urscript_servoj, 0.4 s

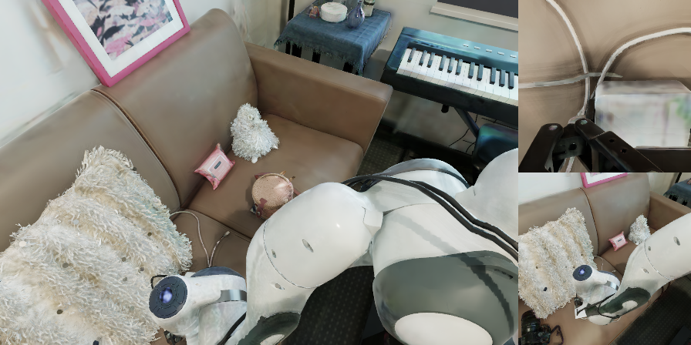R joints 10 92 15 -63 -30 151 65, 603 241 2, 0 0 -100, 49 87 0, 81. Camera 405 269 862, 29 -52 -80, -88 -48 0
servoj([0.1738, 1.5990, 0.2531, -1.0943, -0.5289, 2.6435, 1.1360])
rq_move(21)

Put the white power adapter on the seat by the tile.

servoj([0.1384, 1.4303, 0.2365, -1.3199, -0.5446, 2.6973, 1.1674])
rq_move(136)
